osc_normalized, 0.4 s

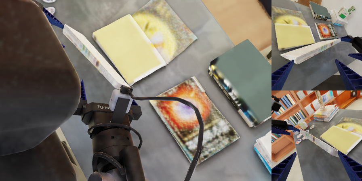R 210 87 182, 31 90 -31, 80 -43 -43, 103. L 181 261 190, 60 -58 -55, -27 -80 54, 103. Camera 142 -196 975, 16 28 -95, 87 -50 0

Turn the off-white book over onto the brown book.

[0.027, -0.029, 0.015, -0.047, 0.089, -0.029, -1.00, 0.035, -0.044, 0.017, -0.022, 0.089, 0.007, -1.00]
